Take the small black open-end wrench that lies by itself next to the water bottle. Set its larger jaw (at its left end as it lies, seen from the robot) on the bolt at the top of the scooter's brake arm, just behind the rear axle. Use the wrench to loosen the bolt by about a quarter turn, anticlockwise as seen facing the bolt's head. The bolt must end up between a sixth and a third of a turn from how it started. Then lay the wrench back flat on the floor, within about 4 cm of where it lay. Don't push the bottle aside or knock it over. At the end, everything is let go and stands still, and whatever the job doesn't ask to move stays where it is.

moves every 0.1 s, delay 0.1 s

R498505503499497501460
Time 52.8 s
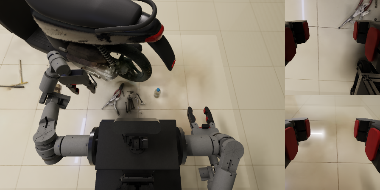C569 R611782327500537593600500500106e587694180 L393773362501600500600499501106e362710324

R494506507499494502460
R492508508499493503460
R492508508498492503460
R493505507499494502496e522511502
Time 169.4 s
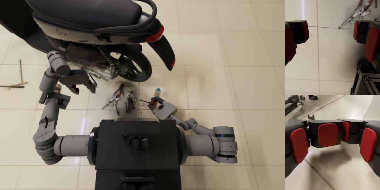C569 R525851369444551565576500565001e630753263 L393773362501600500600499501106e362710324

hold
hold
hold
hold
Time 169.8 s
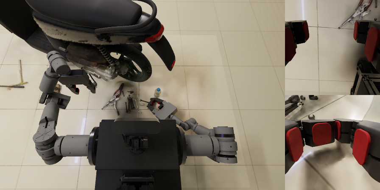C569 R524851368444551565576500566001e630753263 L393773362501600500600499501106e362710324

hold
hold
hold
hold
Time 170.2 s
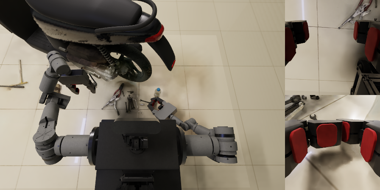C569 R524851368444551565575500566000e630753263 L393773362501600500600499501106e362710324

hold
hold
hold
hold
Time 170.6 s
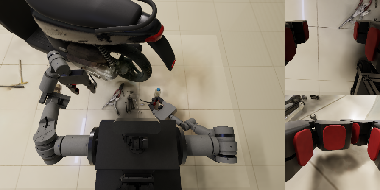C569 R524851368444551565576500565001e630753263 L393773362501600500600499501106e362710324

hold
hold
hold
hold
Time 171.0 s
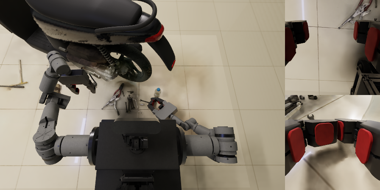C569 R524851368444551565576500565002e630753263 L393773362501600500600499501106e362710324

hold
hold
hold
R499494501495498496500
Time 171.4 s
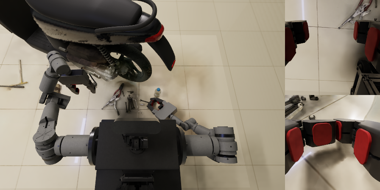C569 R524851368444551565575500566001e628753262 L393773362501600500600499501106e362710324

R497487502491497491500
R494488501489496490533
R496497498488497490532
R497502500491497491531
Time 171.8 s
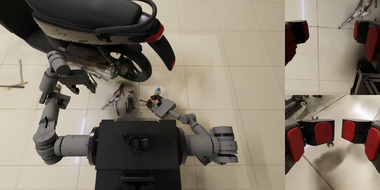C569 R522848368448565555572499569021e619757254 L393773362501600500600499501106e362710324

R498502502493497493500
R498501502494498494521
R498501502495498495500
R498501502496498496500
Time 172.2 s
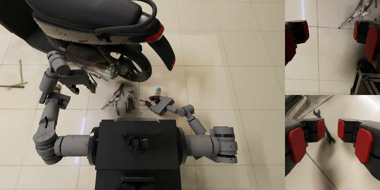C569 R521849368453575546569500572024e610759260 L393773362501600500600499501106e362710324

R498501501497499496524
R498502501496499496500
R498502501496499496506e502495525
R498501502496499496516e505494528
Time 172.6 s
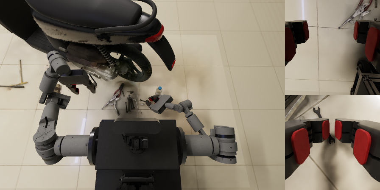C569 R520849369456580541568500573031e608759268 L393773362501600500600499501106e362710324

R499502502497499497500
R500502501499499499511
R500502500500500500509
R500502500e511496509
